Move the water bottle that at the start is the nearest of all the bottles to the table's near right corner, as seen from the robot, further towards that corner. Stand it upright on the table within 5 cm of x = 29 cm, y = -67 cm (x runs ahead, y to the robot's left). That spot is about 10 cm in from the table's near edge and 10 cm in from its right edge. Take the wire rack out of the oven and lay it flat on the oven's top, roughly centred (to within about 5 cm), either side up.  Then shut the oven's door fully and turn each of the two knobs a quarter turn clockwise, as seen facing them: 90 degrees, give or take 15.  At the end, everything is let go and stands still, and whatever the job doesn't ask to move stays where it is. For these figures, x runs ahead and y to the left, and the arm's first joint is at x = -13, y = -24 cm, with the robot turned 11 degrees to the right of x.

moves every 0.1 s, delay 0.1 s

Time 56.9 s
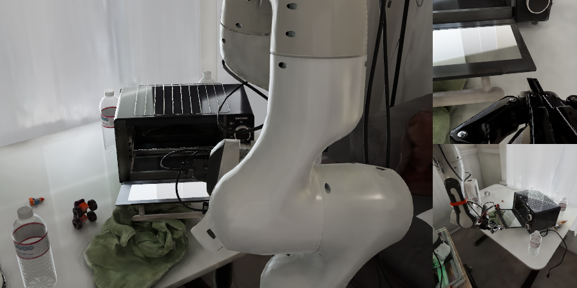C529 R507669484500554584600501499000e522518414

R508505498
R508504498
R508503498
R506503498
R504502498
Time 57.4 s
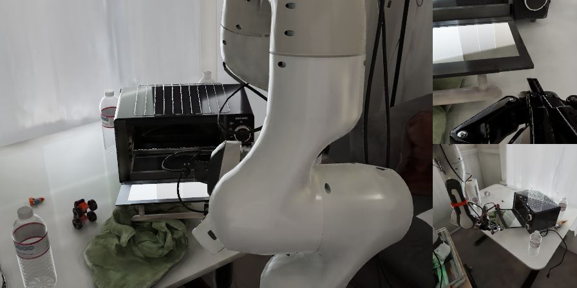C529 R509670484501555584600501498000e522519415

R501501498
hold
hold
hold
hold
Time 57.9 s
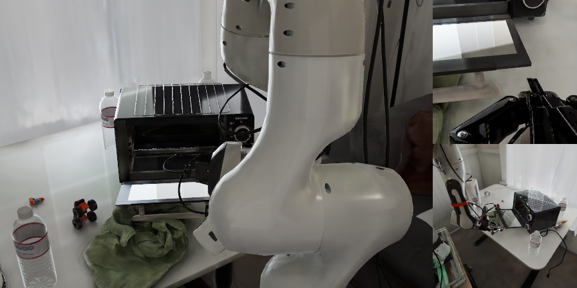C529 R509671483501555584600501498000e522519416

hold
hold
hold
R499508508
R498516517
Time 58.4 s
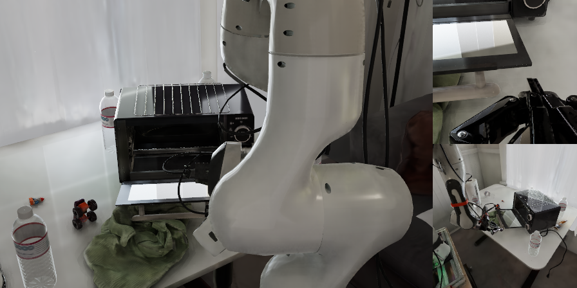C529 R509671484501555584600500499000e522519416

R496510525
R495504530
R495487528
R496472523
R497459523
